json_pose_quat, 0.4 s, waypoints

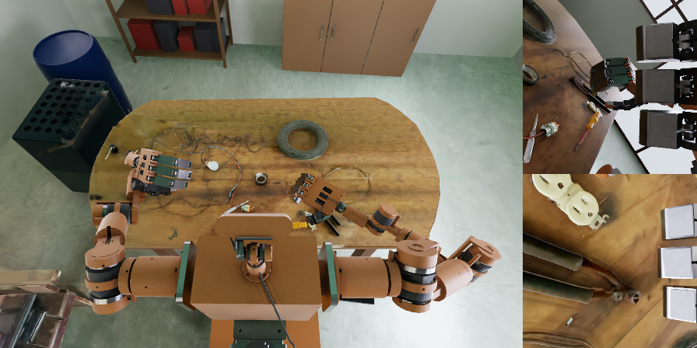R 377 -188 82, 1 -5 -100, -100 -7 -1, 57, tips -135 -48 134, -159 -115 132, -135 -143 129, -112 -169 117. L 387 312 275, 15 -63 -77, 25 -73 64, 35, tips -135 63 125, -133 105 123, -108 131 123, -81 152 113. Camera -196 -31 1283, 53 3 -85, 1 -100 -3
{"right": {"position": [0.377, -0.188, 0.082], "rotation": [0.016, 0.732, -0.681, 0.023], "gripper": 0.057, "thumb": [-0.135, -0.048, 0.134], "index": [-0.159, -0.115, 0.132], "middle": [-0.135, -0.143, 0.129], "ring": [-0.112, -0.169, 0.117]}, "left": {"position": [0.387, 0.312, 0.275], "rotation": [0.341, 0.928, 0.145, 0.028], "gripper": 0.035, "thumb": [-0.135, 0.063, 0.125], "index": [-0.133, 0.105, 0.123], "middle": [-0.108, 0.131, 0.123], "ring": [-0.081, 0.152, 0.113]}}

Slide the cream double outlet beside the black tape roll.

{"right": {"position": [0.378, -0.192, 0.079], "rotation": [0.012, 0.734, -0.678, 0.030], "gripper": 0.056, "thumb": [-0.135, -0.049, 0.134], "index": [-0.158, -0.115, 0.132], "middle": [-0.136, -0.143, 0.129], "ring": [-0.113, -0.170, 0.116]}, "left": {"gripper": 0.034, "thumb": [-0.135, 0.064, 0.124], "index": [-0.133, 0.105, 0.122]}}
